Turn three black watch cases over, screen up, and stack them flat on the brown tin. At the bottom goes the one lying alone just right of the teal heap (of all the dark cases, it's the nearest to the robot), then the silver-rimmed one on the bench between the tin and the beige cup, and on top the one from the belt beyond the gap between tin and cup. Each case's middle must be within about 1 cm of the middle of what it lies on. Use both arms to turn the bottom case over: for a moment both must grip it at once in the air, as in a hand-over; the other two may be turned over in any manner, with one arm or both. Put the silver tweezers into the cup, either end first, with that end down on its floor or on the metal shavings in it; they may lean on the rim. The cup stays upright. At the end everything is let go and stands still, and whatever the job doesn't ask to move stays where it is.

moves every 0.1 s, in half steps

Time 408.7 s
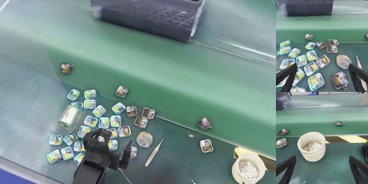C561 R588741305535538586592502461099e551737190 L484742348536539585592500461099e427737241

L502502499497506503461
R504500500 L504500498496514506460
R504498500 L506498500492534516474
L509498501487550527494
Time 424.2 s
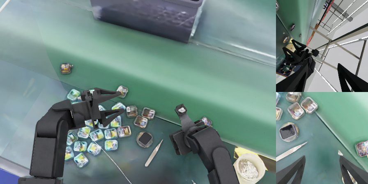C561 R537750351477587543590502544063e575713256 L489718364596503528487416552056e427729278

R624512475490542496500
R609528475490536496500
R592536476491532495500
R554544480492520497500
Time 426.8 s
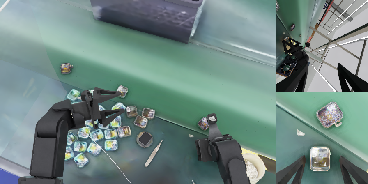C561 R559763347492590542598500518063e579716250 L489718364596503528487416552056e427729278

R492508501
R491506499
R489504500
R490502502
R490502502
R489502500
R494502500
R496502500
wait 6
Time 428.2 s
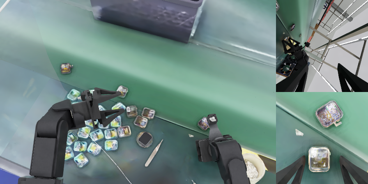C561 R559764347492590542598500518063e579716250 L489718364596503528487416552056e427729278

R499504498498500501461
R500504500498500501461
R499498498498500501474
R499498498498500501490
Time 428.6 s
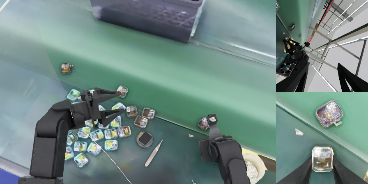C561 R559764347492591542598500519036e579716250 L489718364596503528487416552056e427729278

R500488500500500500490
R498480501500500500490
R494464502503498503490 L502500499500500500524
R493450505506498504490 L502500499500500500524
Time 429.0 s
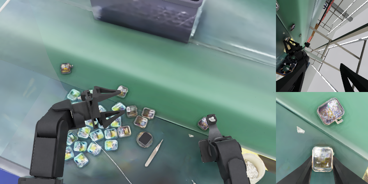C561 R558762346492592539598500520036e579716249 L489718364596502528487416552072e427729278

R478428509521496520490 L517506493498508501514
R466416507533494532490 L531514485499514503500
R457418500544492545490 L548526476499520503500
R441420498551490555490 L562532472499524503500
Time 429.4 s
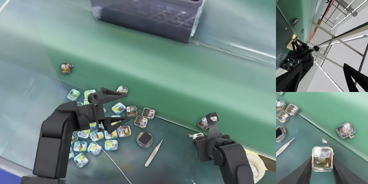C561 R547750347466575557594521529035e579720243 L495721360598503519492416553079e428729279

R437428493551490555490 L567534473497524503500
R437426493551490555490 L570532471497524503500
R437428493549490556490 L575530467497524503500
R434428497549492556490 L580530463497524503500
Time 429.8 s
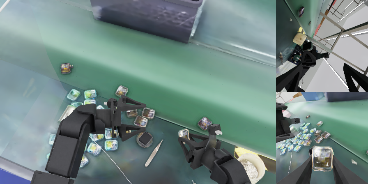C561 R534736345439531573578540548035e575725234 L508726354600505503502416554079e431728282

R435438499544492555490 L577522462499522503500
R431446500542488556490 L572516464499520503500
R458466504527492541490 L553506472499512503500
R485486511512498523490 L539498480
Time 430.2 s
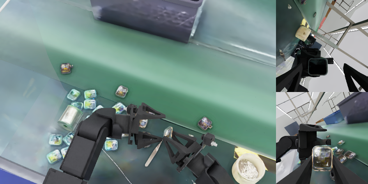C561 R522730343429492570559549565035e569728235 L520728347600505492509416554079e436728284

R502482510509502511490 L526494485
R503476512506502504490 L521494487
R503470512 L511498491
R501470513505502502490 L506502493
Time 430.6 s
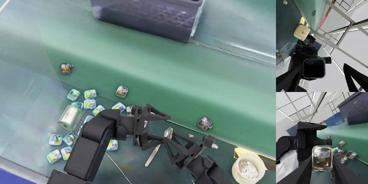C561 R522731343430489571558550565035e569728236 L523727346600505492509416554079e438729283

R501470513505502502490 L503502497
R500468511507500501490 L503502497
R501474508 L503502497
R503478507 L503504497
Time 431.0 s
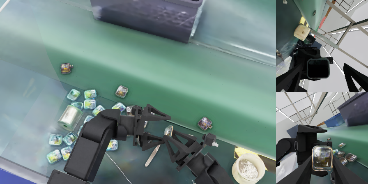C561 R522728344430488571558549565035e568728236 L523727345600505491509416554079e438729283

R502486504 L504502498
R498494501
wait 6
L498500496
L500500494
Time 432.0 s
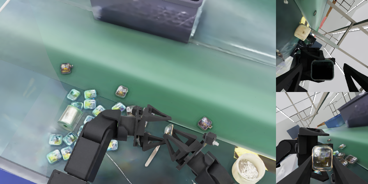C561 R522727344430487570558548566035e568728237 L524727345599506491510416554079e438729283

L500496496502500499460
L500496496501500497460
L500500496499500498466
L501500497499500498487
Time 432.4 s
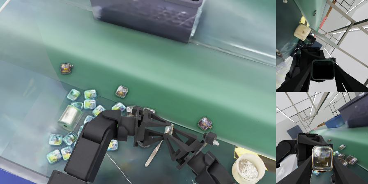C561 R522727345430487571558548566035e568727237 L524727345599506491510416553042e438729283

L499498498500500500491
L499498498500500500491
R499502498498500501522 L499498498499500498491
R501502497498500501522
